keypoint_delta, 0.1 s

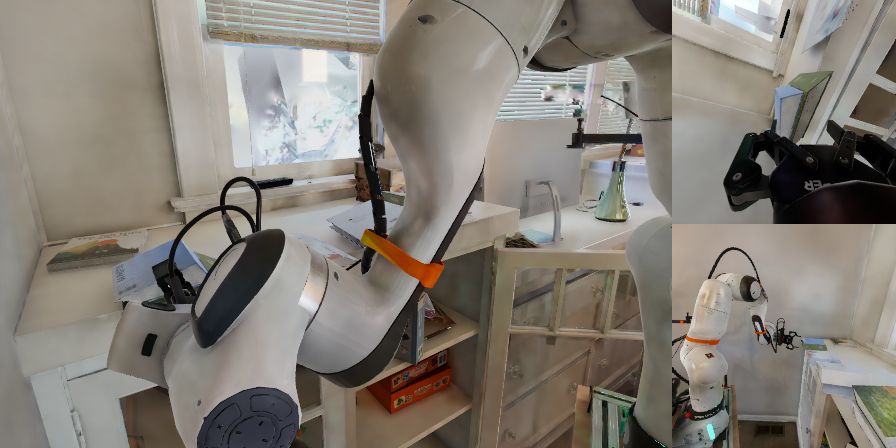R -228 253 508, -47 14 87, 33 94 3, 87. Camera 277, -1 27 96, 100 3 0

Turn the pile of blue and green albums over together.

R487499492493496495496505498
